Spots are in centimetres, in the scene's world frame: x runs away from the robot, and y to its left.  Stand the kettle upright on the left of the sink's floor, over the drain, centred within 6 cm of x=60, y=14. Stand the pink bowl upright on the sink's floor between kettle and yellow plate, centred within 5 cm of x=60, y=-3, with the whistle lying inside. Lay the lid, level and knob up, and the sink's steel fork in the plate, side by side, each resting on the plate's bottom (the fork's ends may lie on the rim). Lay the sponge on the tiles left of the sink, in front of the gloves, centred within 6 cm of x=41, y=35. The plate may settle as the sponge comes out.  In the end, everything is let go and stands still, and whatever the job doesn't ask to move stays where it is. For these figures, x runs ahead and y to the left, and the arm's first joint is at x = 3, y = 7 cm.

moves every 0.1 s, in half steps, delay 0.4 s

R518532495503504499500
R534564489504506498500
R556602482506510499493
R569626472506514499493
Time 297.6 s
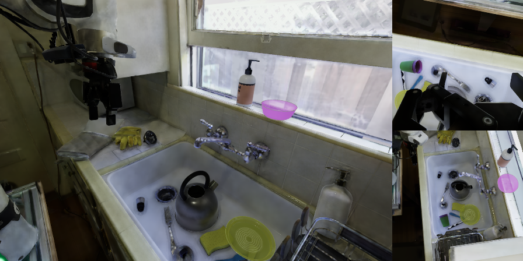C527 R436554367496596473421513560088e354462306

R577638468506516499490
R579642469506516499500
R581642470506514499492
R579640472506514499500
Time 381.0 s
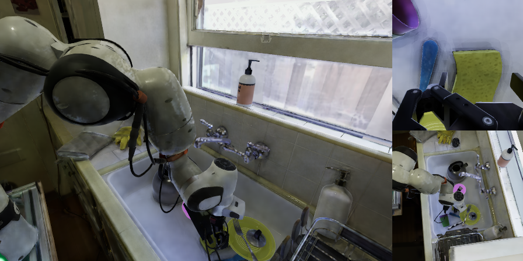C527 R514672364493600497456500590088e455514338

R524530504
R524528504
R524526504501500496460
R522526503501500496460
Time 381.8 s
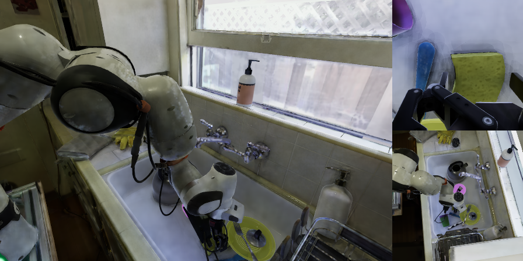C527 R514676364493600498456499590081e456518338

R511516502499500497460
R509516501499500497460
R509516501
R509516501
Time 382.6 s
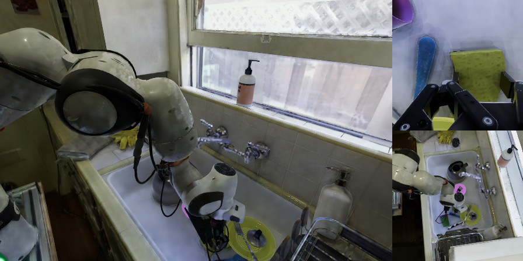C527 R515677364494600497456500590059e456519339

R439494480
R419480474
R414454474
R417430473497502508490
R431416478497502505490
R451404484
R466418487
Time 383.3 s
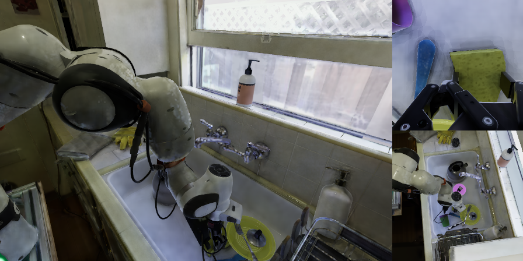C527 R514676364498600499455500590059e456517339

R472438488
R473458489
R472474491
R474480492499504504490
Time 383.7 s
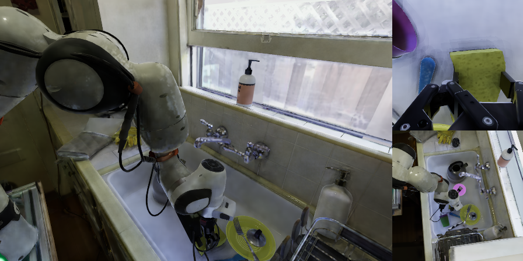C527 R507670362496600498455500589059e454509339

R477480492
R482480495
R487482498
R492486502
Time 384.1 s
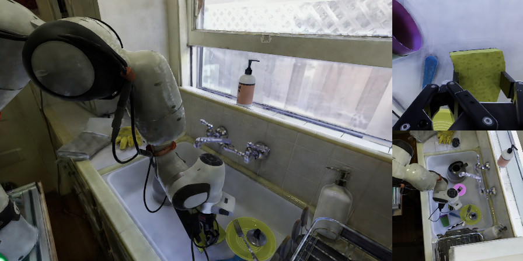C527 R506666361497600498455500589059e452505338

R496494502
hold
R502504501
R503506499
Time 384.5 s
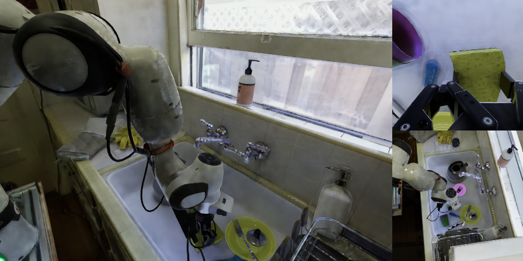C527 R504664360496600498456500590059e451503337

R503506499
R504506501
R504506501
R504506501
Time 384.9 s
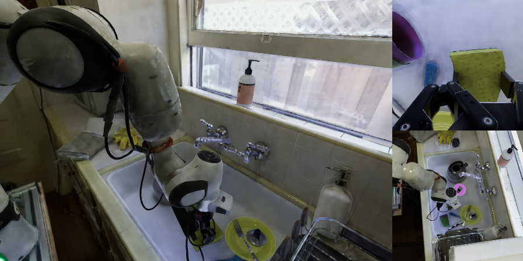C527 R503662360495600498456500590059e451501337

R504506501
R504506501
R504506501
R504506501
R504504501
R504504501
R503502502
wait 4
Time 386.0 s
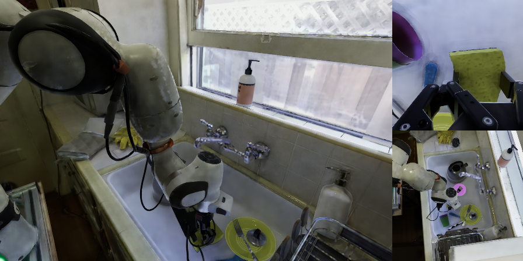C527 R504663360495600498456500590059e451502337

R475470512
R450442524498496499490
R421410536498494499490
R397380542497492498490
R381362545497492498490
R372356544497492498490
R363364543497492498490
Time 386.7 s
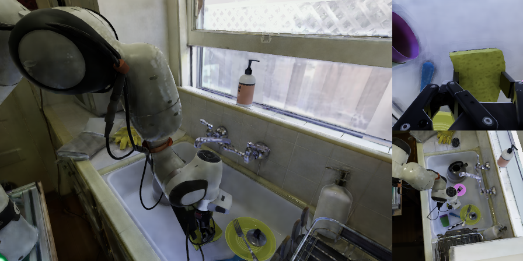C527 R502662362495600498455499589059e449500337

R358374542495492497490
R353390546495492497490
R352400552495492497490
R352416559495492497490
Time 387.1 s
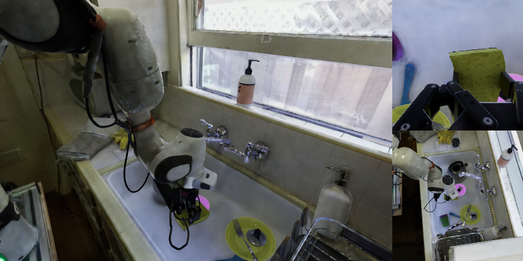C527 R489647372495600498450500587059e440487341

R354426563495492497490
R357436565497492498490
R359442566498492496490
R360446568498492496490
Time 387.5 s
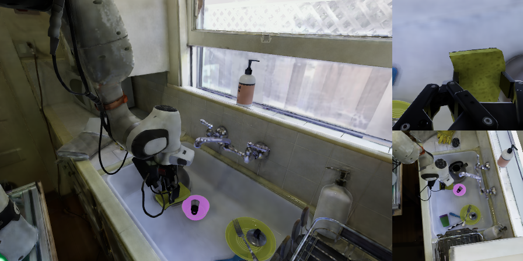C527 R471634383496600497445501584059e426474344

R362450569498492496490
R365456571498494496490
R367460572499494497490
R369468573498496499490
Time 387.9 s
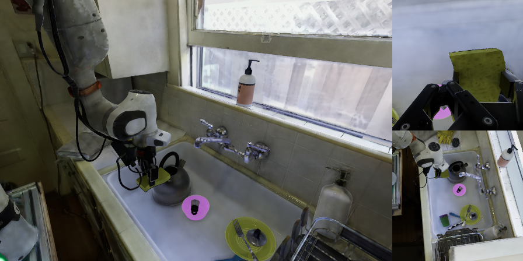C527 R451627396498600496439502580059e414467347

R370476574500496500490
R374486577499496502490
R376494583501496503490
R380502588
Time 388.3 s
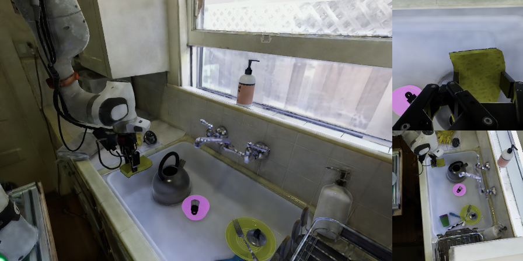C527 R431622410499600496434503575059e405464351

R380514593501498506490
R401536578
R424558562498498506490e516548581
R458566537
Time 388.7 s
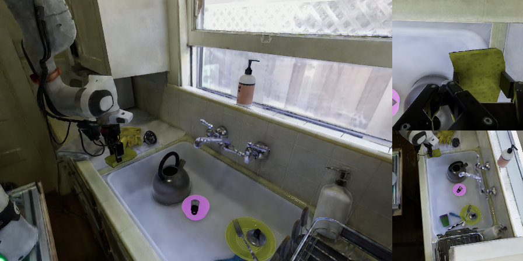C527 R412620422499600496431502572059e400464355

R484566520
R498554513
R504542508
R504528508
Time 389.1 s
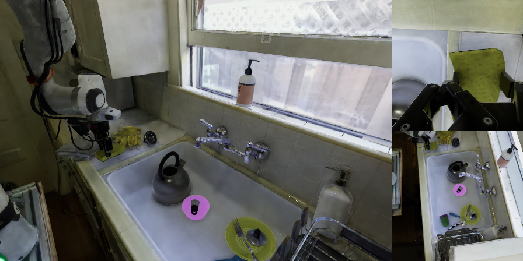C527 R396624433497600497429500571059e400468363

R501520506
R498512506
R498510506
R498510506503502499530
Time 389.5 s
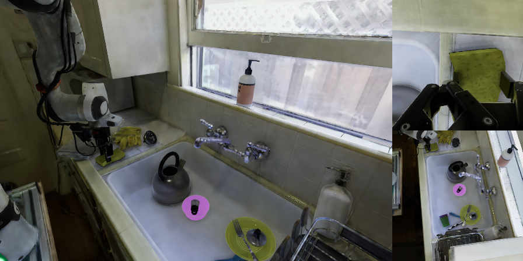C527 R395631434496600495429500570059e402473370

R498508506503502499530
R498508506503502499530
R499508504503502499522
R499506502501502498513
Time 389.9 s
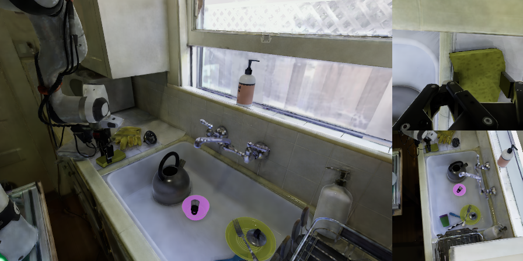C527 R395632434496600495429501570059e403474371

hold
hold
hold
hold
